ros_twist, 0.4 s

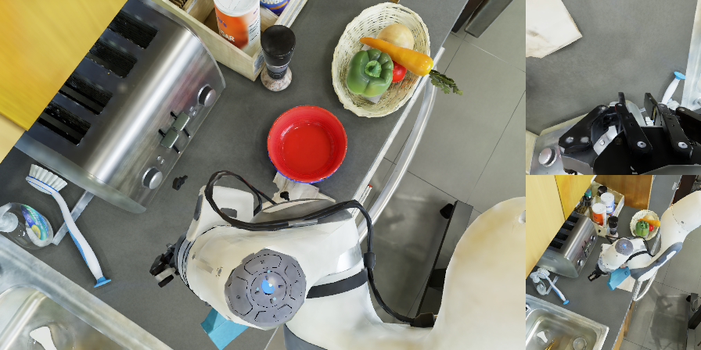R 655 227 122, 42 -4 -91, 48 86 19, 33. Camera 518 231 843, 8 -20 -98, -93 -38 0

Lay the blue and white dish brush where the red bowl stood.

twist: {linear: {x: 0.185, y: 0.153, z: -0.023}, angular: {x: -0.06, y: -0.24, z: -0.20}}
gripper: {position: 0.035}
